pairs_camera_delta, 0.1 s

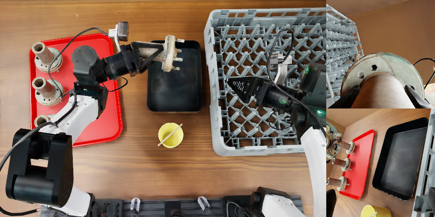R 206 -69 730, -71 -39 58, 65 -5 76, 95. L -14 -148 710, 94 -34 7, 5 -5 -100, 46. Camera 909, 0 -30 -95

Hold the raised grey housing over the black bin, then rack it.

R: position x=-41 y=+13 z=+8 rotation rx=-8.3 ry=-15.2 rz=+1.4 | L: position x=+13 y=+31 z=+55 rotation rx=-15.9 ry=+3.4 rz=+3.5 grip=-46
